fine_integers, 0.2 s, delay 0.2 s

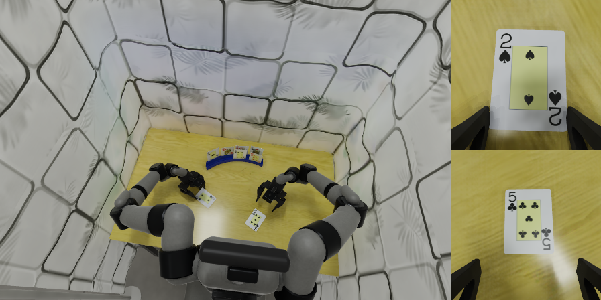R 310 -121 75, -55 32 -77, 50 87 0, 77. L 353 188 13, -31 -56 -77, -87 49 0, 62. Camera -83 43 1210, 49 3 -87, 11 -99 3
31035,-12085,7497,-6369,-23784,-2280,7694,35262,18774,1293,12602,-21650,4590,6165

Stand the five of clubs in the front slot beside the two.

30840,-11916,6926,-6303,-23811,-2337,7854,35028,18800,1094,12620,-21618,4512,5832
